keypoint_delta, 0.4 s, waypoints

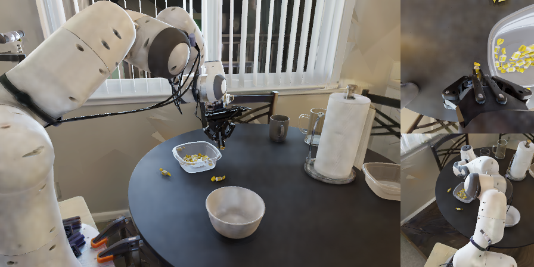R 88 489 1027, 14 99 1, -98 14 -15, 14. Camera 541, 0 39 92, 100 0 0

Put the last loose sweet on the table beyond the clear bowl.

R510531514495500502522497506
